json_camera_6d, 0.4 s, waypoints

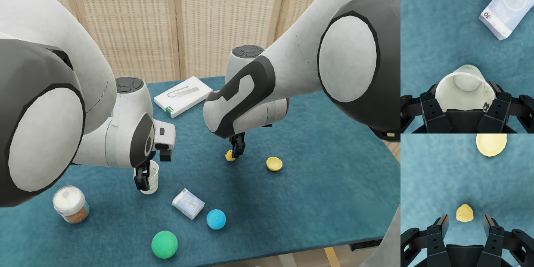R 100 36 894, 0 65 76, 6 76 -64, 52. L -148 117 839, -1 65 76, 1 76 -65, 64. Camera 771, 0 -65 -76
{"right": {"position": [0.100, 0.036, 0.894], "rotation": [0.998, -0.043, 0.042, 0.060, 0.763, -0.644], "gripper": 0.052}, "left": {"position": [-0.148, 0.117, 0.839], "rotation": [1.000, 0.000, 0.013, 0.009, 0.760, -0.650], "gripper": 0.064}}

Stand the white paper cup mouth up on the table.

{"right": {"position": [0.100, 0.036, 0.894], "rotation": [0.998, -0.041, 0.041, 0.058, 0.762, -0.645], "gripper": 0.052}, "left": {"position": [-0.148, 0.117, 0.840], "rotation": [1.000, 0.000, 0.012, 0.008, 0.759, -0.651], "gripper": 0.085}}
